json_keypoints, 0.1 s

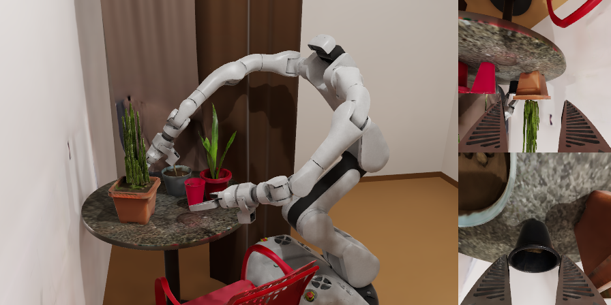R 778 -237 105, 53 -24 -81, 42 91 1, 101. L 616 220 171, 55 -75 -36, 80 59 0, 112. Camera 1030 1619 895, -33 -88 -34, -94 35 0
{"right": {"points": [714.5, -208.9, 202.9, 753.0, -292.1, 104.7, 803.3, -182.1, 105.7]}, "left": {"points": [549.5, 310.2, 214.5, 668.8, 259.2, 171.1, 563.0, 181.1, 171.2]}}

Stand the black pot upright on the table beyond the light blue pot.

{"right": {"points": [715.9, -209.5, 199.0, 756.6, -290.3, 101.5, 803.8, -185.8, 102.0]}, "left": {"points": [549.4, 310.0, 214.6, 669.1, 259.3, 171.0, 562.5, 180.7, 171.2]}}
